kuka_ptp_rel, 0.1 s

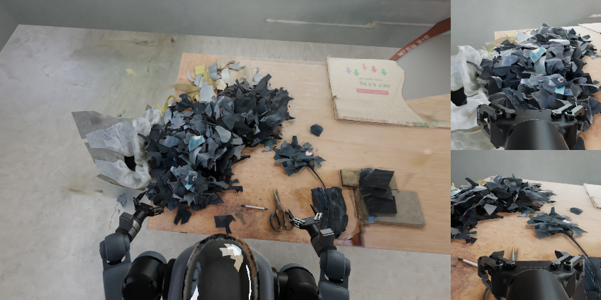R joints -117 71 70 135 25 -28 -31, 301 -336 162, 79 21 -58, 27 -96 2, 103. L joints 109 -80 -73 -136 -15 34 44, 307 329 166, 80 -22 -56, -26 -96 -1, 103. Camera 67 3 1241, 42 2 -91, 7 -100 1

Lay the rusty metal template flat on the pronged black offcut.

R: PTP_REL {A1 1.27, A2 -1.69, A3 -2.23, A4 1.58, A5 -1.40, A6 -4.78, A7 2.25}
R: GRIP(62.9)
